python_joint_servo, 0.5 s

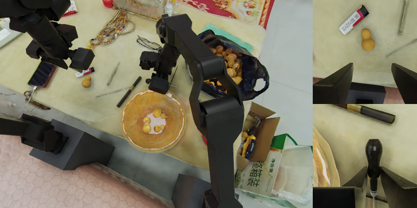R joints 36 138 119 -73 -19 -64, 339 31 35, -23 23 -95, 97 19 -18, 14. L joints 3 83 67 -75 0 -3, 237 292 128, -1 0 -100, 11 -99 0, 50. Camera 49 -85 568, 35 14 -92, 36 -93 -1
right.servo_j([0.621, 2.409, 2.070, -1.278, -0.326, -1.120])
right.gripper.move(0.014)
left.servo_j([0.056, 1.450, 1.176, -1.304, -0.001, -0.053])
left.gripper.move(0.050)

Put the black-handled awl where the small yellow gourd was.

right.servo_j([0.623, 2.422, 2.026, -1.220, -0.326, -1.120])
right.gripper.move(0.026)
